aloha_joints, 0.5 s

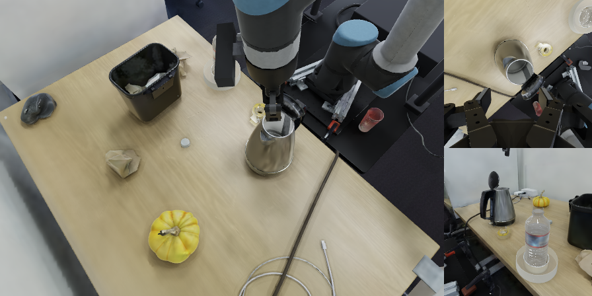R joints -187 -82 72 -64 -92 39, 485 72 346, -26 0 -97, -68 -71 18, 63. Camera 776 251 780, -30 -34 -89, -74 67 0
[-3.256, -1.440, 1.248, -1.118, -1.600, 0.675, 0.74]

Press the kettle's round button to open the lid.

[-3.255, -1.439, 1.247, -1.118, -1.600, 0.676, 1.00]
